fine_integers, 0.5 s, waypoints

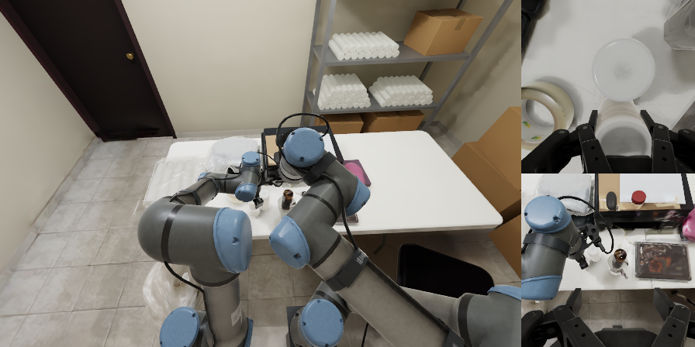R 372 -139 434, 47 -1 -88, -1 -100 1, 87. L 520 -11 85, 0 1 -100, -87 -50 -1, 53. Camera -82 -50 982, 66 0 -75, -4 -100 -3
37238,-13925,43372,30370,-182,7638,8717,52000,-1096,8534,-27125,15635,13,5349

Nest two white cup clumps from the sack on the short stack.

37238,-13925,43373,30370,-182,7638,8719,51922,-1081,7770,-27124,15655,32,3974
